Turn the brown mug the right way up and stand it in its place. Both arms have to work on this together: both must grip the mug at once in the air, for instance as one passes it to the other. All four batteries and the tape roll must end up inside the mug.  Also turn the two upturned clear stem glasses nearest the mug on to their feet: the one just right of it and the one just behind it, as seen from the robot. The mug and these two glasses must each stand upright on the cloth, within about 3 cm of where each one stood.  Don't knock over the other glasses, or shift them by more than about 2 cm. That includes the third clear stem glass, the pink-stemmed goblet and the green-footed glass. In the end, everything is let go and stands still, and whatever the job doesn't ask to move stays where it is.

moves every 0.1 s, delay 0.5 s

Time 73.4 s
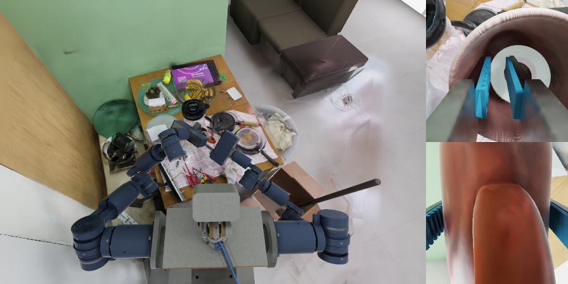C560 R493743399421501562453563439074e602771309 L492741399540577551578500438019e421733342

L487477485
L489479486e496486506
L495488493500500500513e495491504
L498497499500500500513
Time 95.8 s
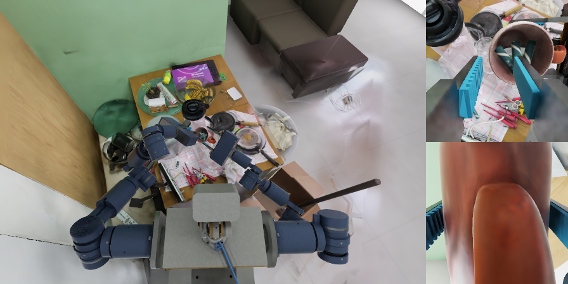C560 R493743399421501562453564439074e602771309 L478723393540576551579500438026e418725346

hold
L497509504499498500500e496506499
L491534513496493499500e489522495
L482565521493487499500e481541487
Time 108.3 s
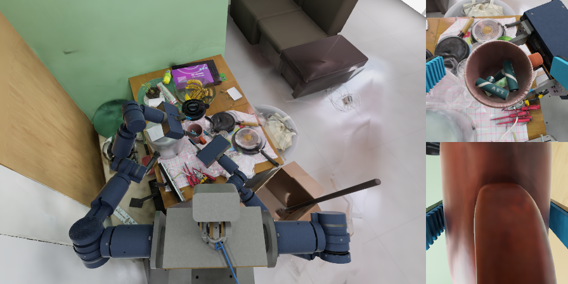C560 R482740397431501572428507431074e572770289 L481721395568571521530499405091e406722347

R496493499496501503490e500498506
hold
hold
hold
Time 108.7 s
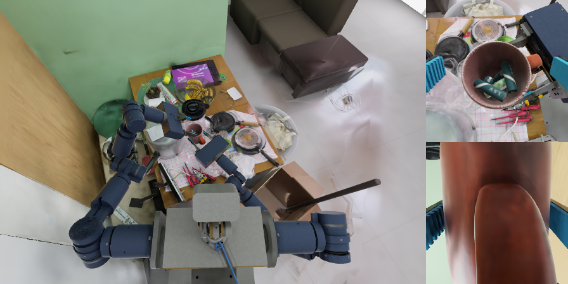C560 R481740398432501573427503432074e571770290 L481721395568571521530499405091e406722347

hold
hold
R497497498500494500490
R494493495500489500490
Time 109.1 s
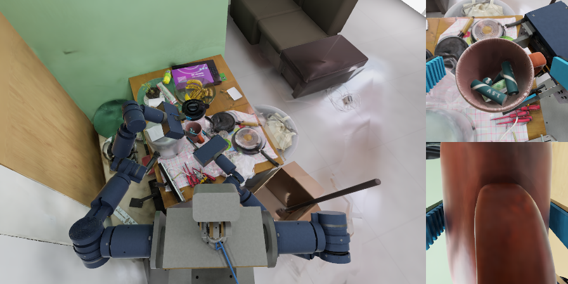C560 R480738397433502574426499433074e570769290 L481721395568571521530499405091e406722347

R496488497500493500490
R499482499e512495523
R500483499e510495519
R500487500
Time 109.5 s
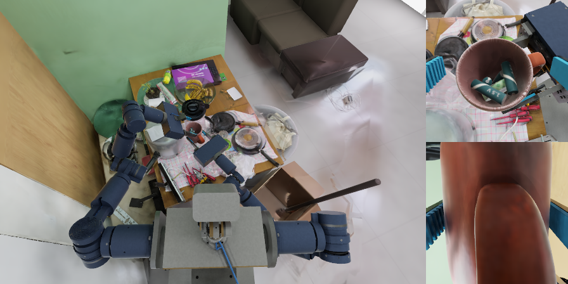C560 R479736396430501571429498430074e572769293 L481721395568571521530499405091e406722347

R500494500
hold
hold
hold
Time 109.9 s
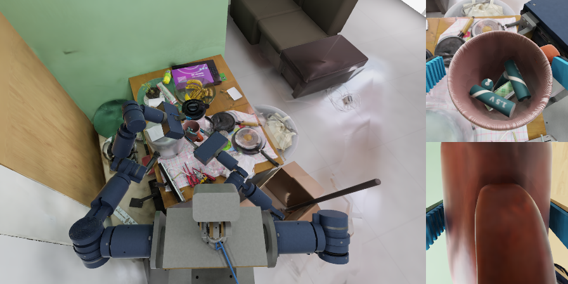C560 R478730395425501566434498425074e578769303 L481721395568571521530499405091e406722347

L500500499500500500460
L500500500500500500460
L500500500500499500460
L501500500500500500460
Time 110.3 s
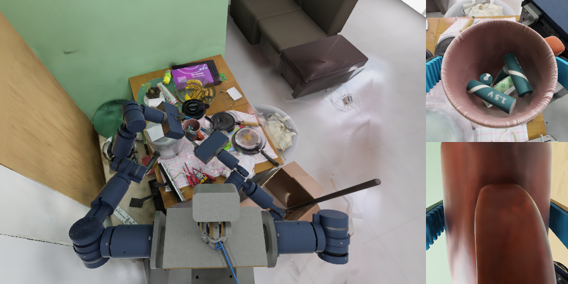C560 R478729396426501567433498426074e579768305 L481721395568571521530499405091e406722347

L500500500500500500460
hold
hold
hold
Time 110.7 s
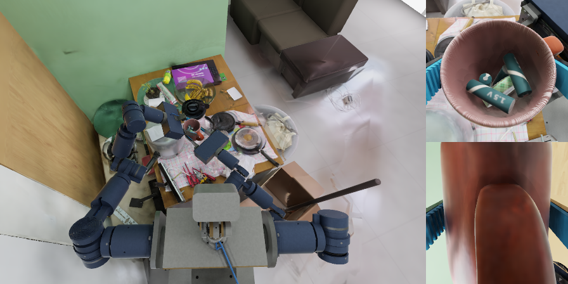C560 R478729396426502567433499426074e579768305 L481721395568571521530500405080e406722347

hold
R500500500500499500519
R500500500500499500519
R501500501500500500512
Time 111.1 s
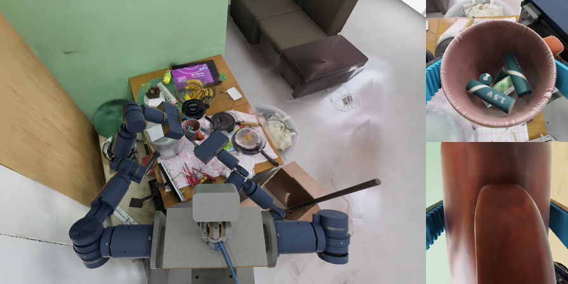C560 R478729396426502567433498426074e579768305 L481721395567571521530500405080e406723347

hold
hold
hold
R504500496 L500501500
R508500492 L500502500
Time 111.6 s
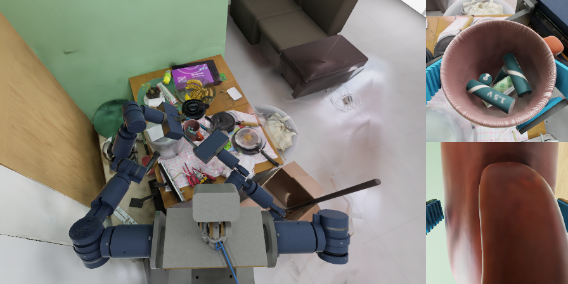C560 R478728396425501566434498425093e580768305 L481722395567571521531499405080e406723347

R510501491 L500503500
R508501494 L500502500
R507501494e512503501 L500506501500499500490
R509500491e514504500 L499511501500498500490
R510501490 L499514500500498500490
R507500494 L500510500
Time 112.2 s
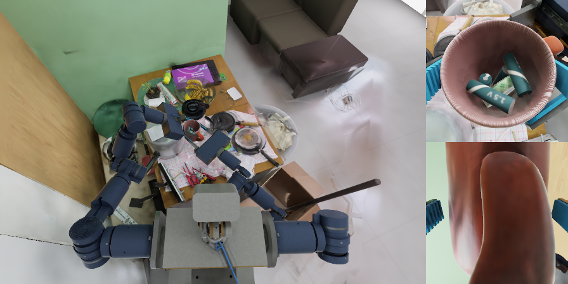C560 R481727393425500566434498425093e582769305 L481722395567571521530499405080e406724347

R507501495 L500510501499498500490e505509497
R508500493 L499512501e504511496
R508501493 L499515500500498500490
R506501495 L499511500
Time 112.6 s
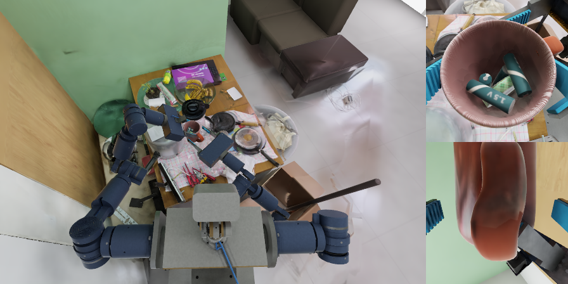C560 R485728389425500566434498425093e586771304 L481726395567571522532499405080e406727346

R505500495 L499510501
R506500494 L499512501500498500490
R507501494 L499514500
R506500495 L499515500500498501490
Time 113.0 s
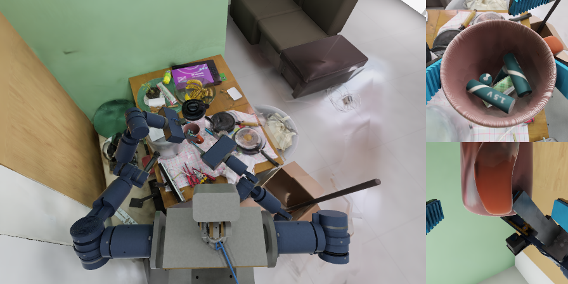C560 R488727387425500566434498425093e588772302 L481731395566571524535499406080e406731344

R505500496 L499515501
R505500495 L500514501500498500490
R504501496 L499510500
R502501498 L499511500499499500490
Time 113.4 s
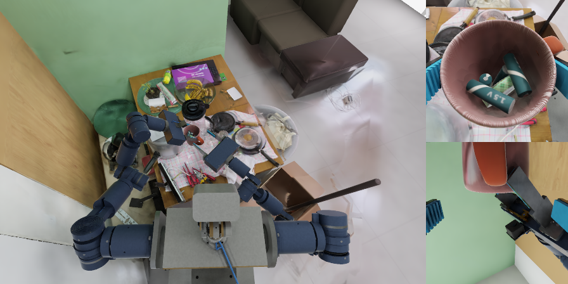C560 R491728384425500566434498425093e590773300 L481736395566571525537499407080e406736342

R502500498 L499513501500498500490
R502500498 L500514501
R503500498 L500515500500498500490
R503500498 L499514500
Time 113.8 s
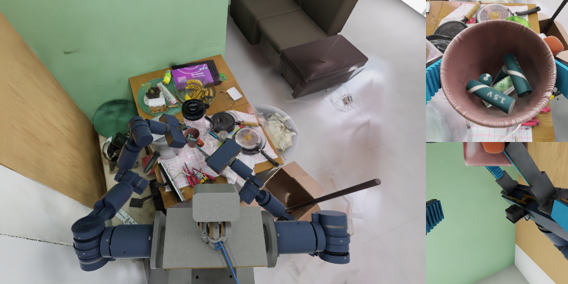C560 R493728383425500566434498425093e592774299 L480741396565571527539500408080e405740340

R503501497 L499514501499498500490
R502501498 L499510501
R502500499 L499510500500498500490
R502500498 L499513500
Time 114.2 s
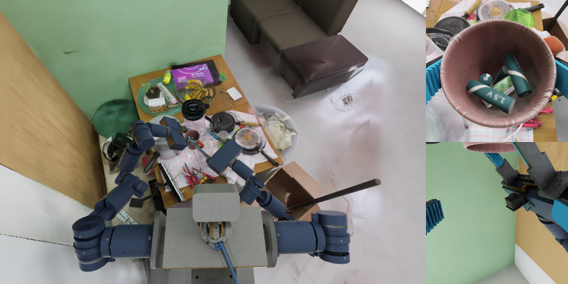C560 R494727382425500566434498425093e593774298 L480747396564571529542500409080e405744338

R502500498 L499515500500498500490
R502500498 L499514500
R502500498 L499514500500498500490
R502500498 L499514501
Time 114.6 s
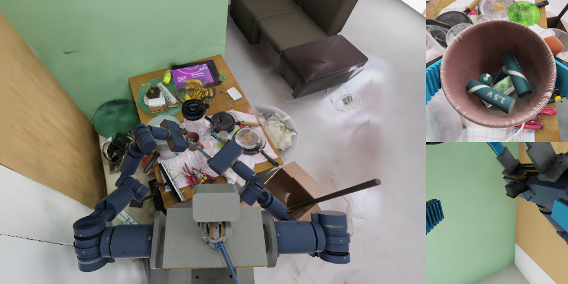C560 R495728381425500566434498425093e594775297 L480751397563571531544499410080e404748335

R502500499 L500510500
R502500498 L500510500500498500490
R502501498 L499513501500497500490
R502501498 L499514500500497500490
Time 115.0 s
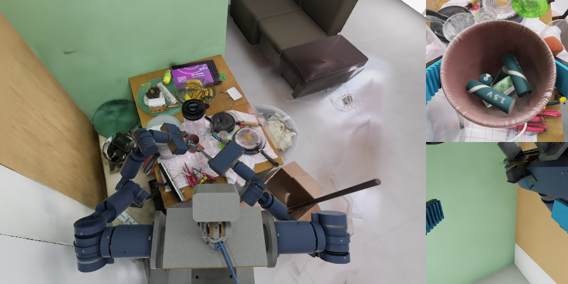C560 R496727380425500566434498425093e594775297 L479758397562571533547499412080e404752332

L500514500500497500490
L500515500499496500490
L500514500500496500490
L500510499500497500490
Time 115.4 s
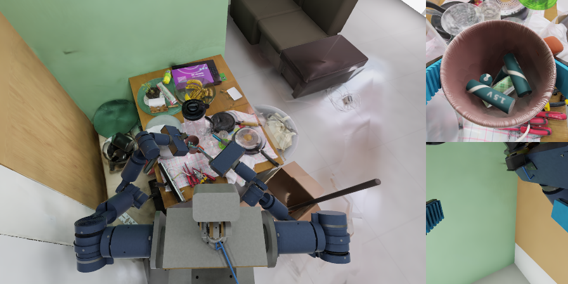C560 R496728379425500566434498425093e595775296 L479763397561571534549499413080e404755329

L500511499500497500490
L500513500500496500490
L500514500499495500490
L500514500500495500490
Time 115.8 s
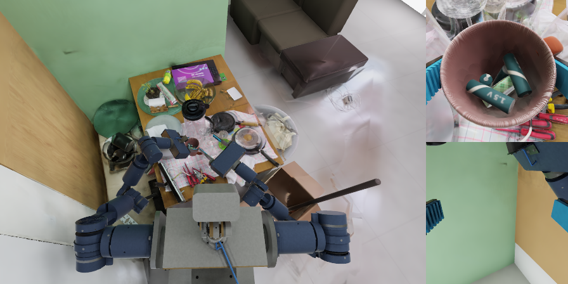C560 R497728379425500566434498425093e595775296 L478769397559571538554500416080e404759325

L500514500500495500490
L500514499500495500490
L500514499500496500490
L500514500
